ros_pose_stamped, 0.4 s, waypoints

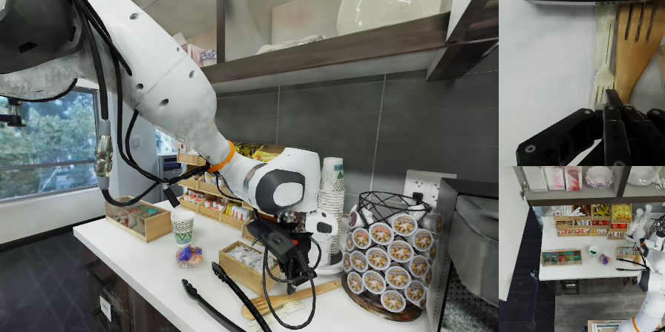R 643 -238 57, -1 0 -100, 42 91 0, 0. Camera 222 -412 435, 79 59 -16, 60 -80 2
pose: {position: {x: 0.6433, y: -0.2379, z: 0.0571}, orientation: {x: -0.217, y: -0.976, z: -0.001, w: 0.004}}
gripper: {position: 0.0002}

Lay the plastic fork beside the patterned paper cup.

pose: {position: {x: 0.6377, y: -0.2402, z: 0.0116}, orientation: {x: -0.246, y: -0.969, z: -0.001, w: 0.000}}
